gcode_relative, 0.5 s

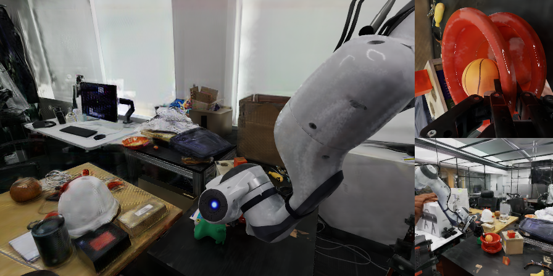R 624 96 111, 33 -73 -60, -24 55 -80, 16. Camera 244 584 604, 71 -61 -35, -65 -76 1

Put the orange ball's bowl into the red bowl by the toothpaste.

G91 G1 X0.1 Y0.0 Z-18.7 A4.3 B1.9 C0.0 S17.0
